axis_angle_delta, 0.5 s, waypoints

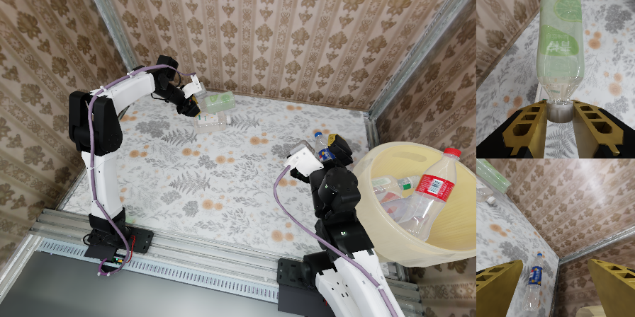R 280 -241 273, 99 11 -12, 16 -58 80, 93. L 498 177 126, 32 -53 -79, -85 -52 -1, 30. Camera -92 -100 751, 53 10 -84, 19 -98 0

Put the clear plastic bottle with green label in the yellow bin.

right position: 2.8 6.8 -4.8; rotation: -0.57 -0.48 0.67 29.3; gripper: 9.4
left position: -8.8 -9.9 5.2; rotation: 0.28 0.07 -0.96 15.2; gripper: 0.0
